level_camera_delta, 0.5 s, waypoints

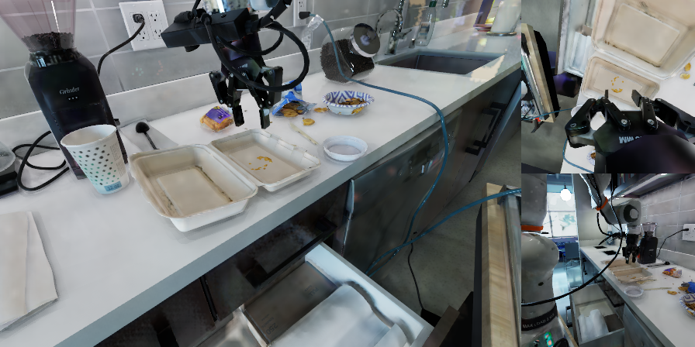R -29 184 450, 9 99 -5, -84 10 53, 53. Camera 290, -4 56 83, 100 7 0

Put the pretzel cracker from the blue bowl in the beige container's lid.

R502472500501500500500
